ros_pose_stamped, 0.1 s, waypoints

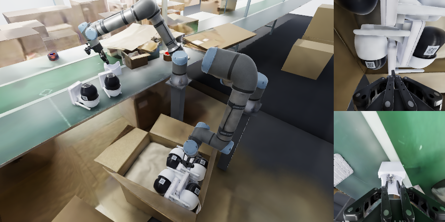R 227 -851 110, -27 21 -94, -62 -79 0, 30. L 389 97 -246, -48 -11 -87, 16 -99 3, 0. Camera 1049 344 756, -61 -43 -66, -57 82 0
right_pose: {position: {x: 0.2273, y: -0.8513, z: 0.1098}, orientation: {x: -0.931, y: 0.321, z: 0.163, w: 0.057}}
right_gripper: {position: 0.0298}
left_pose: {position: {x: 0.3888, y: 0.0975, z: -0.2462}, orientation: {x: 0.965, y: 0.074, z: -0.250, w: 0.037}}
left_gripper: {position: 0.0000}

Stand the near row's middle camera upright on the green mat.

right_pose: {position: {x: 0.2278, y: -0.8512, z: 0.1098}, orientation: {x: -0.931, y: 0.322, z: 0.163, w: 0.057}}
right_gripper: {position: 0.0301}
left_pose: {position: {x: 0.3888, y: 0.0975, z: -0.2466}, orientation: {x: 0.964, y: 0.075, z: -0.251, w: 0.037}}
left_gripper: {position: 0.0039}
